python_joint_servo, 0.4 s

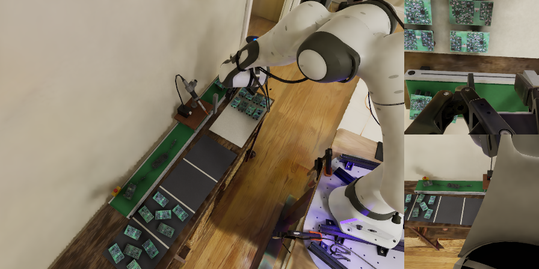R joints -16 47 -8 -106 32 162 -51, 592 -287 104, 18 -2 -98, 0 100 -2, 54. Camera 311 430 993, 27 -43 -86, -85 -53 0
arm.servo_j([-0.284, 0.828, -0.139, -1.843, 0.554, 2.827, -0.886])
arm.gripper.move(0.054)

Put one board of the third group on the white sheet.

arm.servo_j([-0.269, 0.721, -0.059, -2.040, 0.559, 2.926, -0.998])
arm.gripper.move(0.082)
